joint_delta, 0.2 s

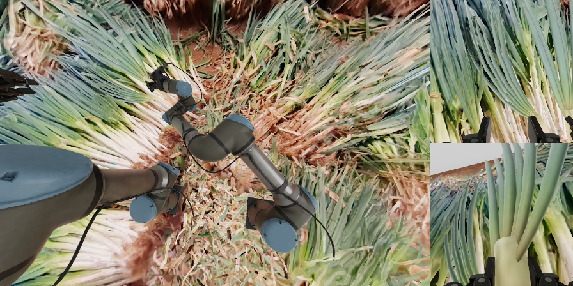R joints -39 -164 -44 10 110 6, 684 487 324, 32 91 -25, 91 -38 -20, 36. L joints -16 -91 -90 -73 59 21, 420 740 587, 58 9 -81, 62 -69 37, 42. Camera 219 -40 947, 20 10 -98, 14 -99 -7

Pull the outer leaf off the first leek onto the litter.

R503494506475498501499 L500500500500500500501
